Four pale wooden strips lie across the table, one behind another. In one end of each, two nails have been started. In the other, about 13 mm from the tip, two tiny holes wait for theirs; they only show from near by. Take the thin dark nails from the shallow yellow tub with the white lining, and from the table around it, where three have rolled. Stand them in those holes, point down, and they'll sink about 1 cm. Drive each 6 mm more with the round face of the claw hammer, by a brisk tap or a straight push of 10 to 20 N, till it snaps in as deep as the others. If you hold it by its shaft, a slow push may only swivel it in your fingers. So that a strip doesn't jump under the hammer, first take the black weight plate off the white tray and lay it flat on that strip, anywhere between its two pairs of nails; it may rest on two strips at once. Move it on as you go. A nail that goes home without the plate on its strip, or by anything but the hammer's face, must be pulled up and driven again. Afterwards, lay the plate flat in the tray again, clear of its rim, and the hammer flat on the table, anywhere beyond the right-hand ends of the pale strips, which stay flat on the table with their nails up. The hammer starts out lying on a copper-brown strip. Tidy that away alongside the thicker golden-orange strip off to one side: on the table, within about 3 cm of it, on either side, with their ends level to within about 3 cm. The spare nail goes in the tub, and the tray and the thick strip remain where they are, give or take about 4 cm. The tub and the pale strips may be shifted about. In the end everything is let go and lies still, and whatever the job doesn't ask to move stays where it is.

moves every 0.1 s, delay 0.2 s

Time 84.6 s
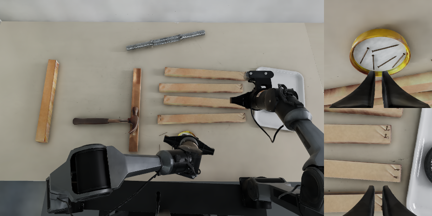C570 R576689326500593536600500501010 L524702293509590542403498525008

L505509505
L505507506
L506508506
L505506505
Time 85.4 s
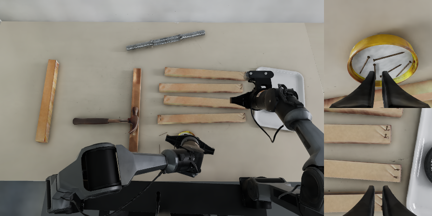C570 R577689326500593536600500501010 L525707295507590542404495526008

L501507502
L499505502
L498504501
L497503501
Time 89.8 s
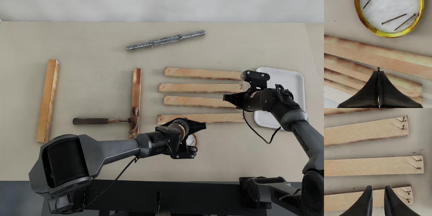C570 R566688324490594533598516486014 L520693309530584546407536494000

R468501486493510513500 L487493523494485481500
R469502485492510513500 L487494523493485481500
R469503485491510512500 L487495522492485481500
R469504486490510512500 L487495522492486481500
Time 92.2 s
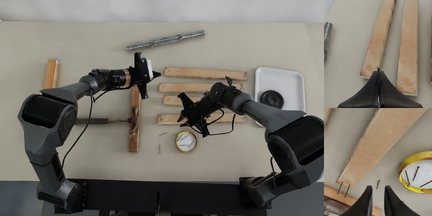C570 R516700307454588488550514415014 L496692355576554536521532407000

R480507489489505502500 L491511512484499489500
R483506489491504502500 L494511508487500491500
R486505490493503501500 L496510506489500493500
R488504491494502501500 L498510504491500495500
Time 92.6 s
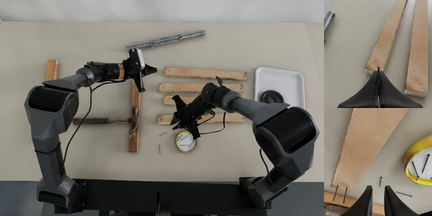C570 R510704306452586482544506410014 L493695361582549529527513404000

R489504492495502501500 L498510504492500496500
R489503493495502501500 L498510504493500496500
R489503493495502501500 L497510504493500496500
R490503494496502501500 L497509503494501496500
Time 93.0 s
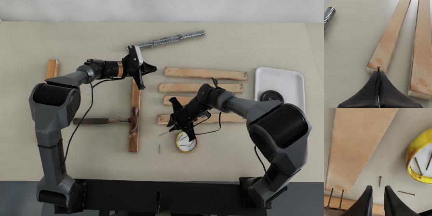C570 R508706304451585479542501409014 L493697363584547527528505404000

R493501494497501501500 L497507501495501497500
R495500494 L497505499496501498500
R496499495 L498504498
R496499496 L498503497
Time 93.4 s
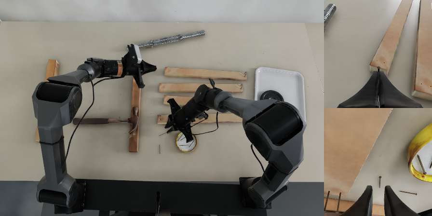C570 R506707304451584478541500409014 L493699365585546525528500404000

R496499496 L498503497
R497499496 L498504497
R497499497 L498504498
R498499497 L498503499
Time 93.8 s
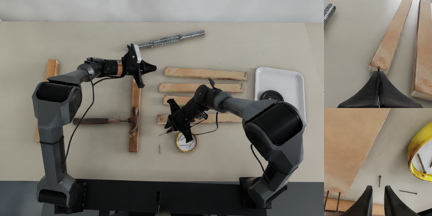C570 R506706303451584477541499409014 L493699364586545524527499404000

R499500498
hold
hold
hold
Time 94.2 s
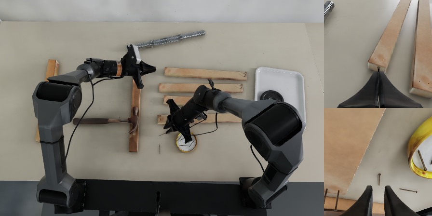C570 R505706303450584477540499408014 L492699364586546523527498404000

R497503497 L510501503
R495505496 L518503507
R495505497 L517503507
R495506498 L518504506
R495506500 L517504506
R495507500 L516503507
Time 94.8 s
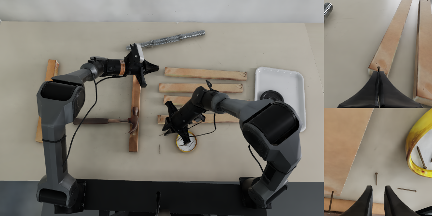C570 R503707301450583475540497409014 L496700366586545522526498404000

R497507501 L514503507
R498506502 L512502507
R500506503 L510501507
R500505503 L509501506
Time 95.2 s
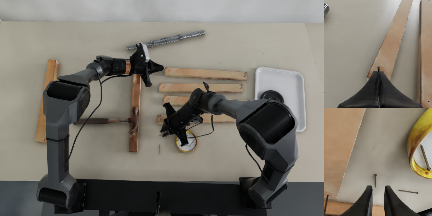C570 R502709300450583475540497408014 L500701367586546522526498403000

R501506502 L509501505
R501507502 L510501505
R501506502 L508501505
R501505502 L505500504
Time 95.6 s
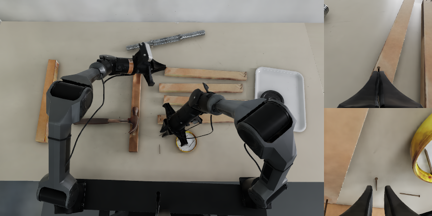C570 R502710300450583476540497408014 L503702368586546522526498403000

R502504501 L503500503
R502503501 L502500503
R502503501 L502500503
R502503501 L502500503
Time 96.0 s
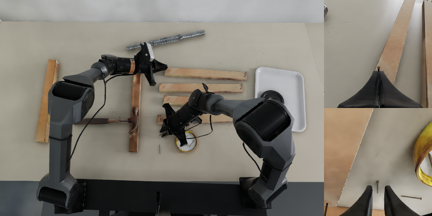C570 R501711301450583476540497408014 L504702368586546522526498403000

R502502501 L502499503
R502502500 L502499502
R501501499
hold
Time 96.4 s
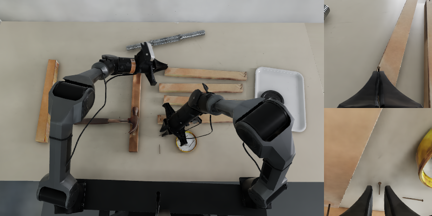C570 R502711301450583477540499408014 L504702369586546523527498404000

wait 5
L501500499
L502500499
L502501499
L501503499
L500504499
L500505499
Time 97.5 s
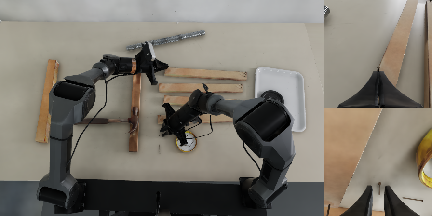C570 R502711301450584477540499408014 L505702369586546524528498404000

L500505499
L500505499
L500505499
L500505499
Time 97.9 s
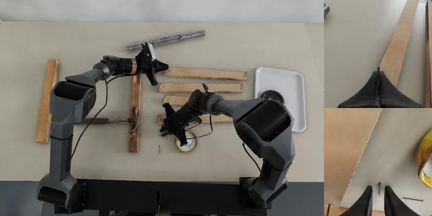C570 R502711301450584477540499408014 L505703369586546524528497404000

L500503499
hold
hold
hold
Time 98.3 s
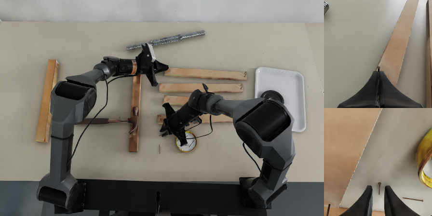C570 R502711301450584477540499408014 L505704369586546524528497404000

R501501499499500500487 L500501499502500500514
R501501500499500500487 L500501499501500500509
L499501499500500500505
L499502498
L499502498
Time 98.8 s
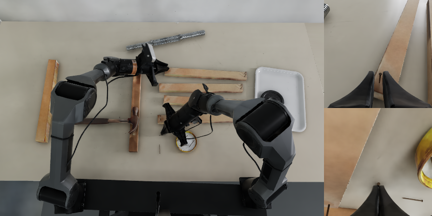C570 R502711301450584477540499408000 L505704369586545524528499404009

L499501498
hold
R500500500 L499499500
L499498500
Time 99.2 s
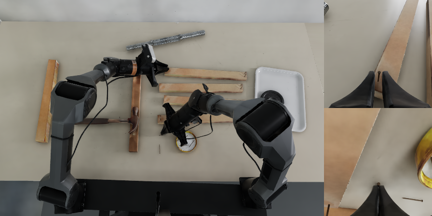C570 R502711301450584477540499408000 L505705369586545524528498404009

R500494500 L496492499
R500488500 L494487499
R499481500 L492480498
R498474500 L491475498
R496476502 L493480498
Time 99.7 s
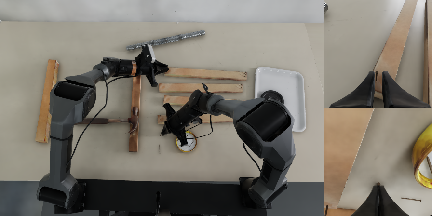C570 R503711300451584476540497408000 L504702368586546524528498404009

R495482504501499503500 L496488499
R495486506502499503500 L499495498
R494487507502499503500 L499497498
R493488507503500503500 L499497498
